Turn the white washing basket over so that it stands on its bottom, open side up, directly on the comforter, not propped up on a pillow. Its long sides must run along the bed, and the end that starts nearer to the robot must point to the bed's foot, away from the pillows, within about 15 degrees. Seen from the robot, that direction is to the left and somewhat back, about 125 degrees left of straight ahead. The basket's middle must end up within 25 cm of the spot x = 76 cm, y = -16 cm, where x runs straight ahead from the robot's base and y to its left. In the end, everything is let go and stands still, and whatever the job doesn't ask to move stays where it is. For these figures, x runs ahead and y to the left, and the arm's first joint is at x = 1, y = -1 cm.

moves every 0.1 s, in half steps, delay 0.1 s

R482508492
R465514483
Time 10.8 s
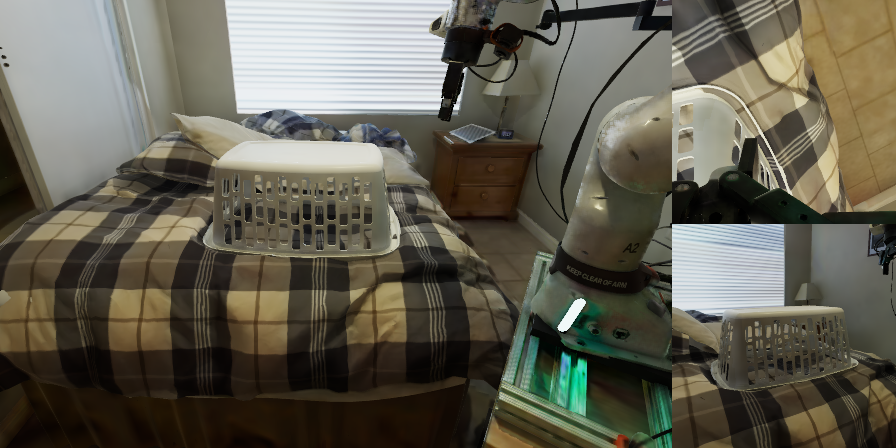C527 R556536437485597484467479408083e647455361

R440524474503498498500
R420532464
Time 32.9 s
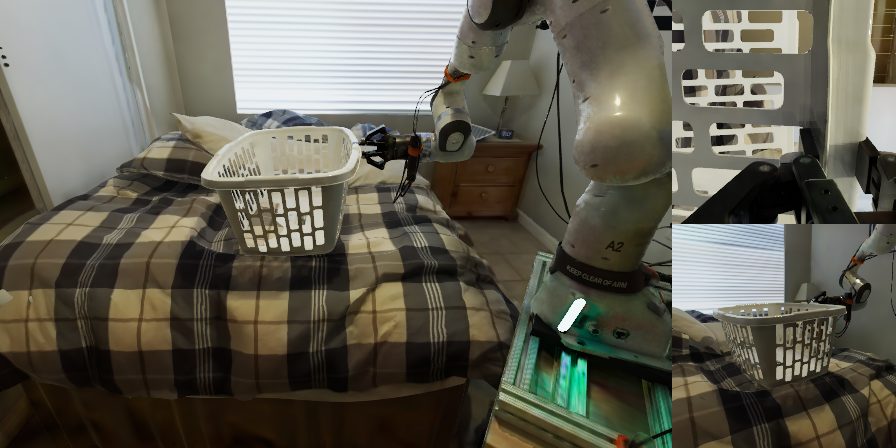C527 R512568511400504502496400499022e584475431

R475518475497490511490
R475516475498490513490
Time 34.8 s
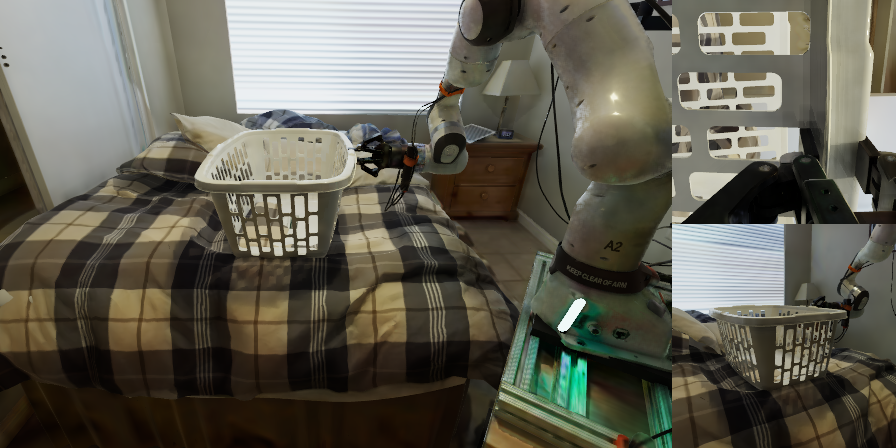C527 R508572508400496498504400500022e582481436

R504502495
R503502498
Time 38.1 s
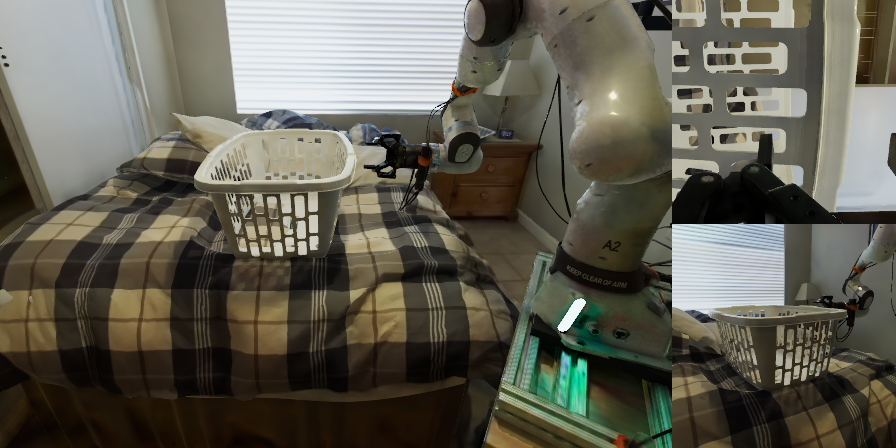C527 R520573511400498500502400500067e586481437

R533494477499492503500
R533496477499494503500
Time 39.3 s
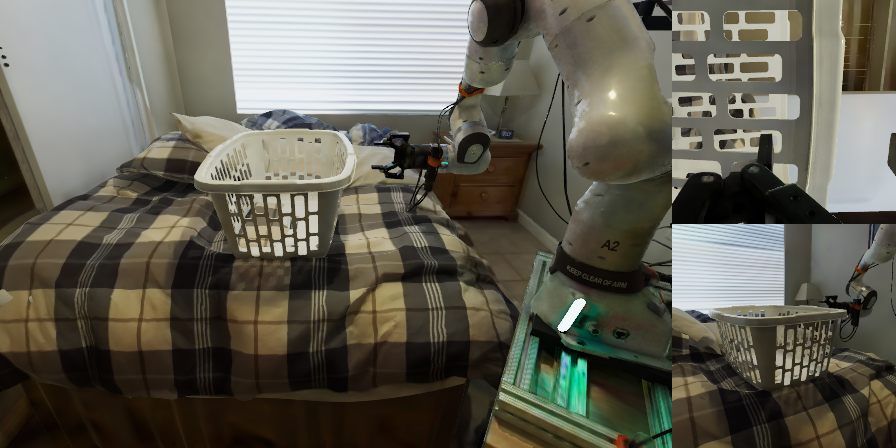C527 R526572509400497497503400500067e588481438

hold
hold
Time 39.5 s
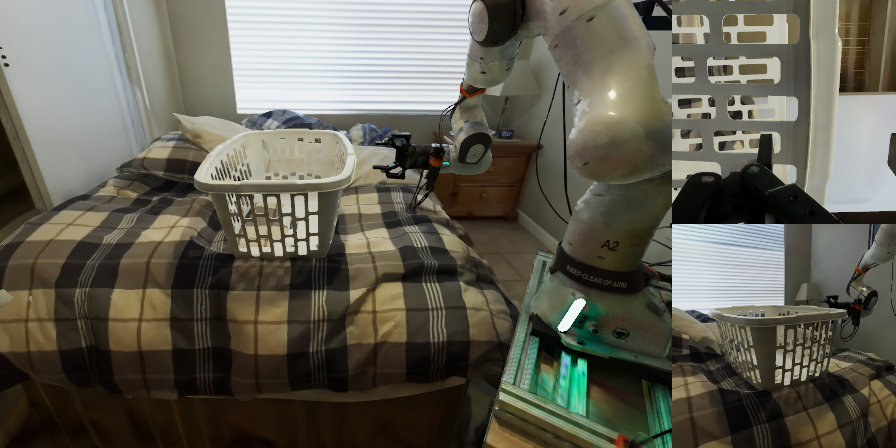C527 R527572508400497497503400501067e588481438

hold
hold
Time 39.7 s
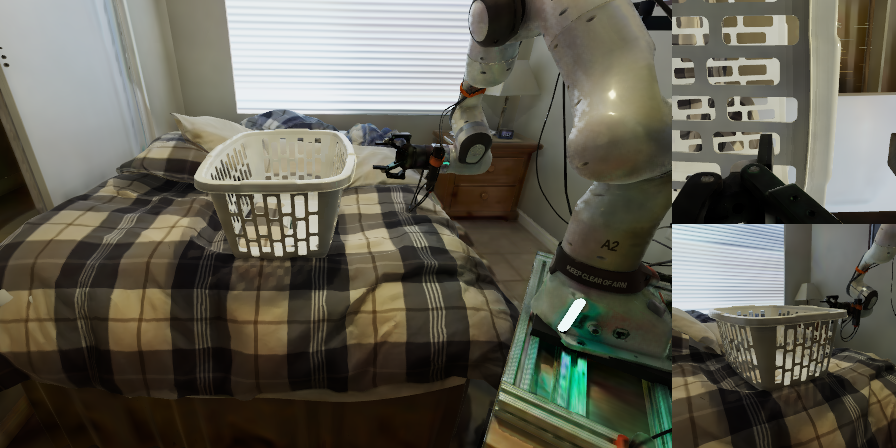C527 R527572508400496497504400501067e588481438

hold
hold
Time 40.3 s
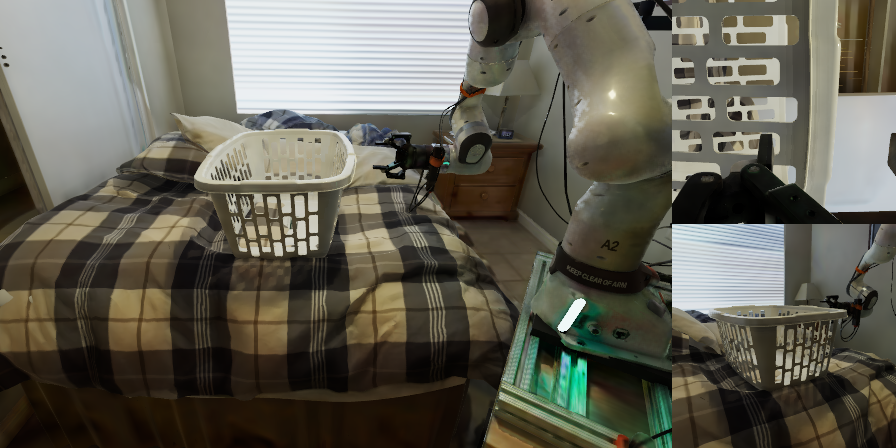C527 R527572508400496497504400501067e588481438

hold
hold
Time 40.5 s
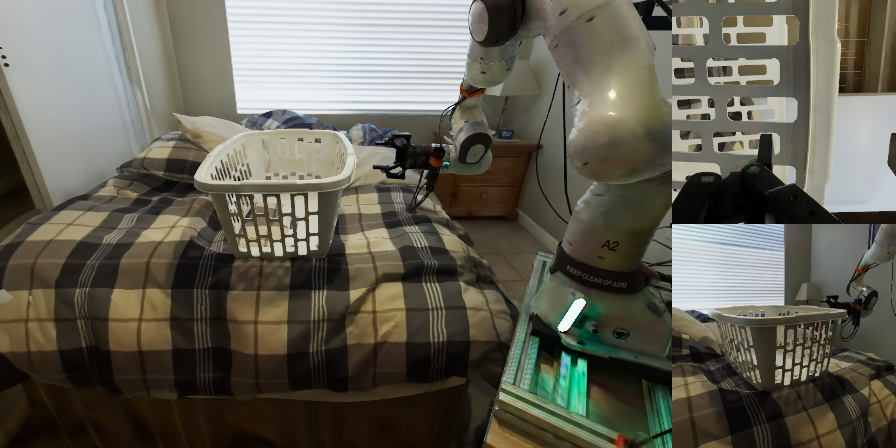C527 R527572508400496497504400501067e588481438

hold
hold
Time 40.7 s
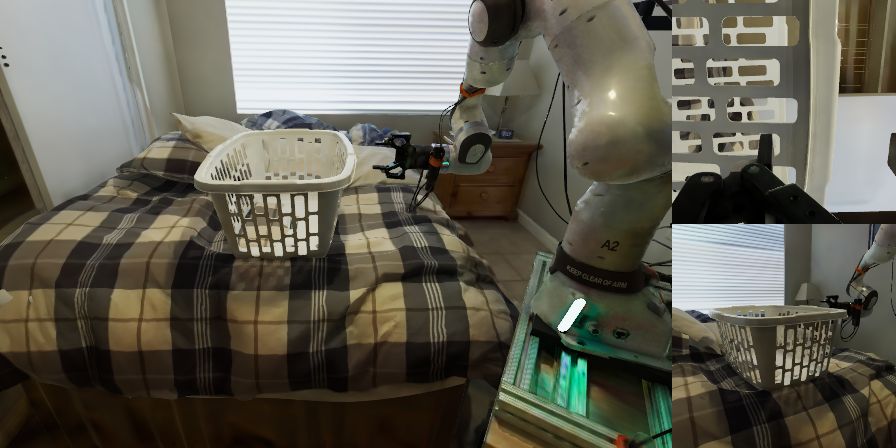C527 R527572508400496497504400501067e588481438

done
